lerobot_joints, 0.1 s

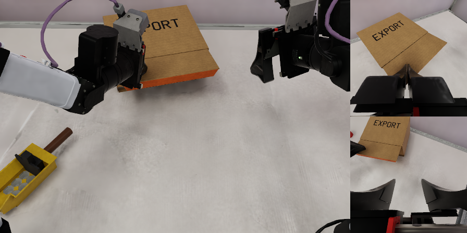R joints 8 77 51 -4 -18 -10, 385 -202 180, 78 43 -46, 48 -88 0, 79. L joints -31 101 50 32 -2 -1, 432 68 121, 85 -44 -30, -46 -89 0, 0. Camera -246 -5 699, 67 0 -74, 1 -100 1
{"right_j1.pos": 7.7, "right_j2.pos": 76.6, "right_j3.pos": 51.3, "right_j4.pos": -4.0, "right_j5.pos": -18.1, "right_j6.pos": -10.0, "right_grip.pos": 96, "left_j1.pos": -31.4, "left_j2.pos": 100.8, "left_j3.pos": 50.3, "left_j4.pos": 32.4, "left_j5.pos": -1.7, "left_j6.pos": -0.8, "left_grip.pos": 0}

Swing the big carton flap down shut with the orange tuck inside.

{"right_j1.pos": 7.7, "right_j2.pos": 76.6, "right_j3.pos": 51.3, "right_j4.pos": -4.0, "right_j5.pos": -18.1, "right_j6.pos": -10.0, "right_grip.pos": 97, "left_j1.pos": -31.5, "left_j2.pos": 100.6, "left_j3.pos": 48.7, "left_j4.pos": 33.6, "left_j5.pos": -2.6, "left_j6.pos": -0.8, "left_grip.pos": 0}
